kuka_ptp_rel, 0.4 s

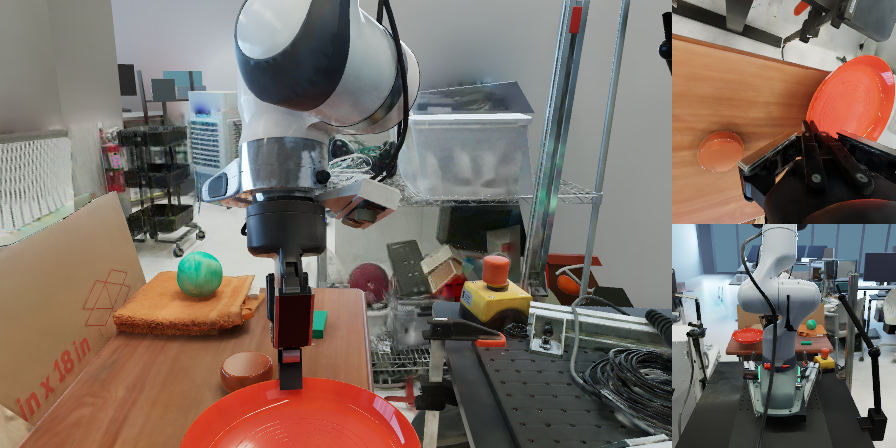R joints 0 25 4 -128 38 143 -44, 514 102 74, -8 40 -91, -25 88 40, 4. Camera 436 531 348, 8 -96 -28, -100 -8 0

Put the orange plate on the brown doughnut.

PTP_REL {A1 -0.61, A2 0.01, A3 0.50, A4 0.01, A5 -0.46, A6 -0.02, A7 0.39}
GRIP(0.0)
